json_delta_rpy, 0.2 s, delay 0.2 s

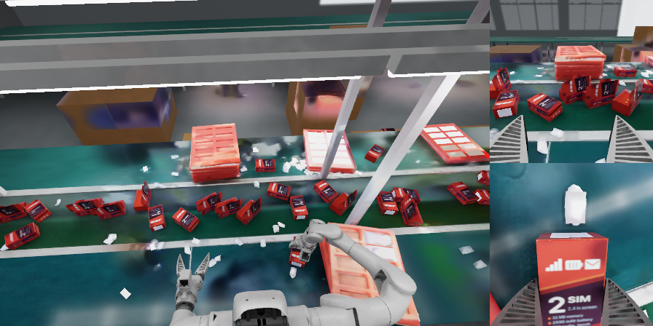R 416 -274 39, 17 4 -98, 35 93 10, 91. L 343 256 231, 93 -1 -36, -1 -100 0, 119. Camera -107 34 1324, 68 -3 -73, -6 -100 -2

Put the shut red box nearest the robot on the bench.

{"right": {"position": {"x": -1.2, "y": 12.8, "z": 27.1}, "rotation": {"roll": -0.1, "pitch": -0.2, "yaw": 0.0}, "grip": 0.42}}
